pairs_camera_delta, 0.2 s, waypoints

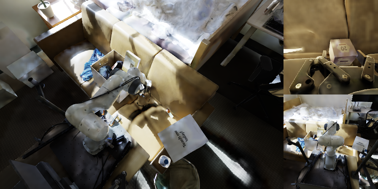R 33 -40 1543, 12 37 92, -65 -67 35, 80. Camera 1056, 0 -45 -89

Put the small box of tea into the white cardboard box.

position x=+5 y=-2 z=+12 rotation rx=-0.3 ry=+1.7 rz=+0.2 grip=-23
